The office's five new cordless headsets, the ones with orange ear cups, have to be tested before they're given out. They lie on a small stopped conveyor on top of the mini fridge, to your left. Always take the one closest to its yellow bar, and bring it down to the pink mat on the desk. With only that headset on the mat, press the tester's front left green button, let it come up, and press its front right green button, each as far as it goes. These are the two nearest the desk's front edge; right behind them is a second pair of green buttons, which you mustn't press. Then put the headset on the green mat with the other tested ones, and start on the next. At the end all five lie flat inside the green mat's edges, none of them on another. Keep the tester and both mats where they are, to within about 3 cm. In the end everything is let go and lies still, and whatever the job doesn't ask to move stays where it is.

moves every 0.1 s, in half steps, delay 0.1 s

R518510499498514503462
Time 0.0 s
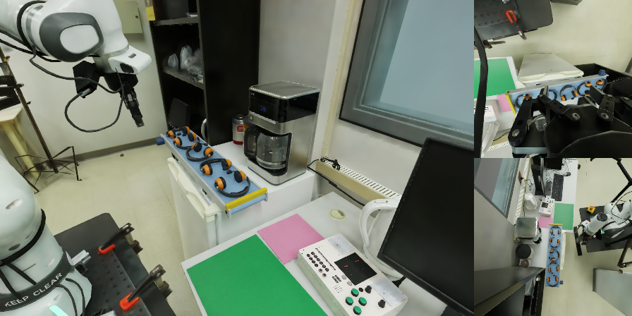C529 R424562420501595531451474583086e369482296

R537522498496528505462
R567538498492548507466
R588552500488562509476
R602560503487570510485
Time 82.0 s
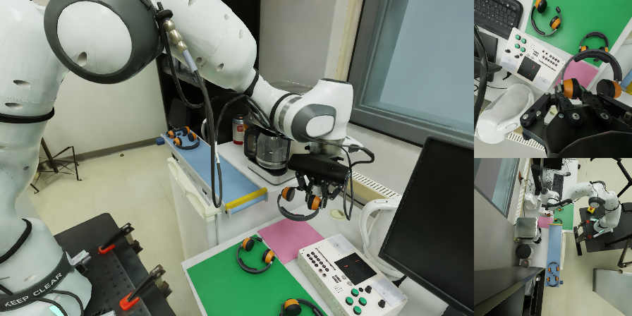C529 R559620384502600497417504556035e457504345

R509652593506498505490
R509640590508502503490
R510602569506504502490
R517570551506504499490
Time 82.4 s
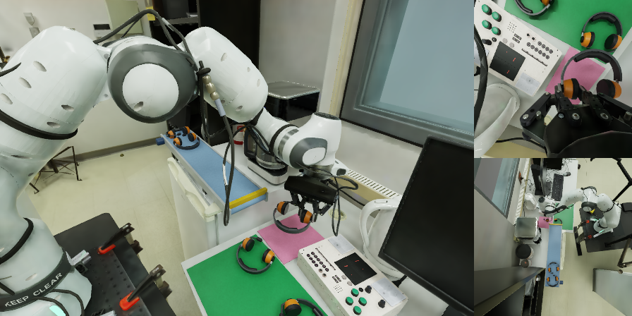C529 R557645397500600498415501553036e465519351

R517532531506506499490
R517506518504506501490
R514492511504506501490
R511488509504506501490
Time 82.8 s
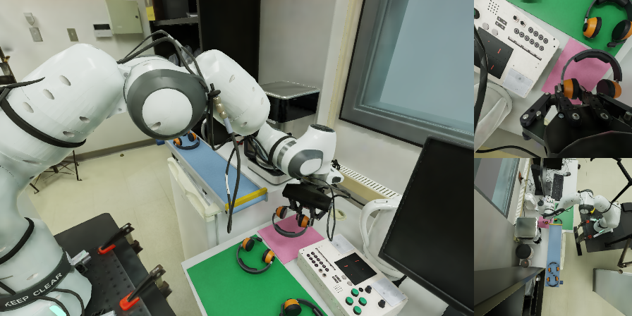C529 R559649399501600498416502553036e466524353

R505490506503506502490
R504492505503504502490
R499494504503504502490
R498496503
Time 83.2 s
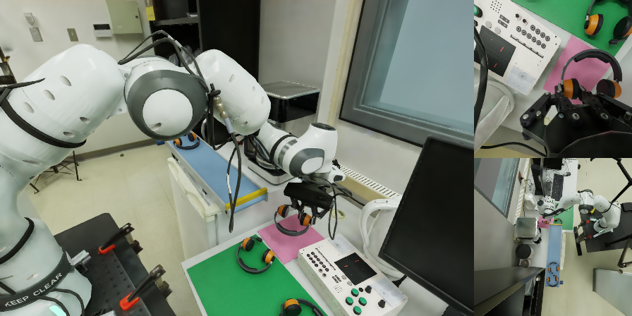C529 R560647400502600499416502554036e467524353

R496498502
hold
hold
hold
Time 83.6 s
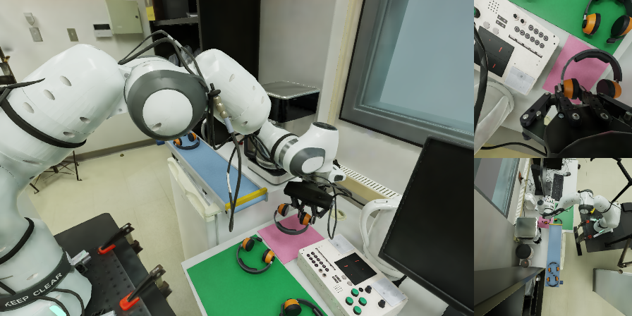C529 R560647400500600500417500555036e467525353

hold
R499516502
R499530504
R501554508
R503570512
R506574512
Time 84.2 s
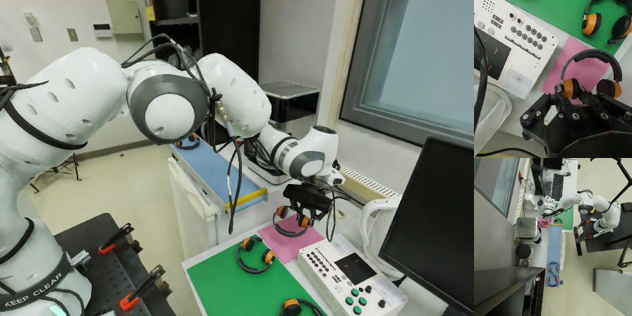C529 R558652399498600499417499556036e468528354

R509572515
R511566516
R513562515
R513550515
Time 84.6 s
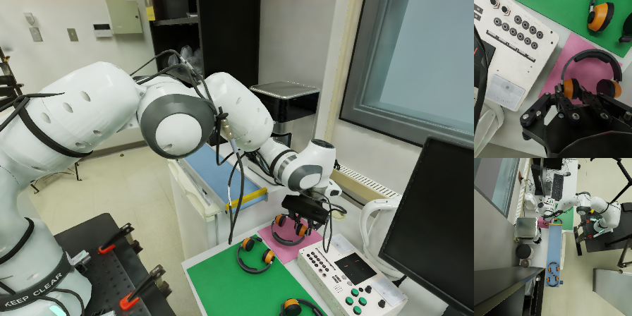C529 R558663400498600499417498556036e469535355

R512542514
R513526513501498496490
R511514511501498496490
R511504511501498496490
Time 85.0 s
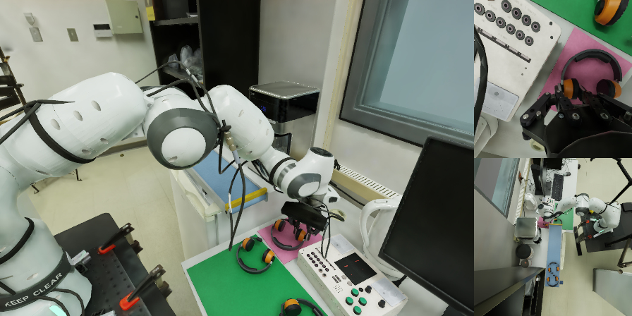C529 R559668400498600500417498556036e470539355

R508500509
R505498509501498496524
R504498508501496496524
R502494507501498496524
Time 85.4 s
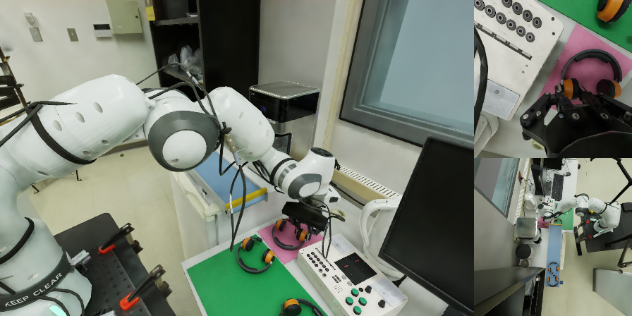C529 R559668401498600500417499556042e470540355

R500490503500498497517
R497464498500498497508
R495438494
R490394487
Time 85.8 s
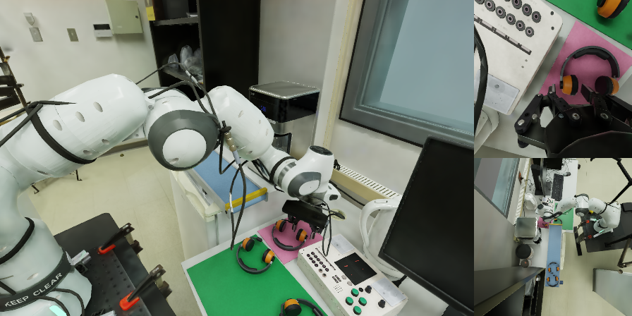C529 R561665402500600501417500555059e470537355

R480362480
R464376429498512503500
R449404380498528506500
R440448332497542508500
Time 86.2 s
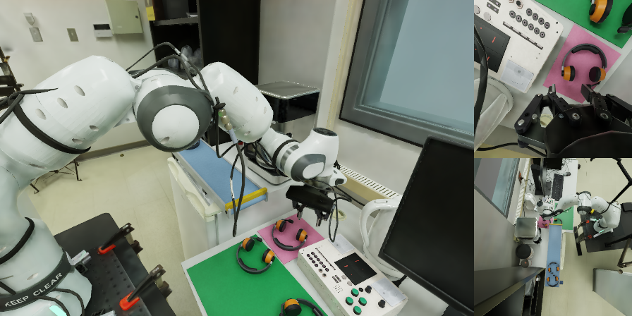C529 R562647396502600501420501561059e467525351

R436478312498550506500
R437494310499554504460
R435498316500556503460
R443496328500554503460
